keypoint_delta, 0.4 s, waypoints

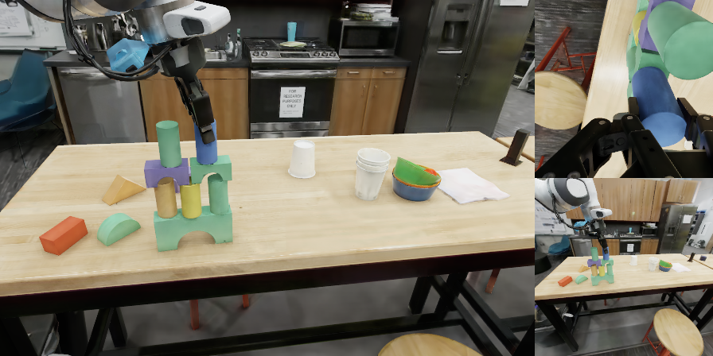R -104 241 580, 21 97 10, -40 0 92, 38. Camera 487, 1 50 87, 100 -3 0

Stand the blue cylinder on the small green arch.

R498502498484500539515500469
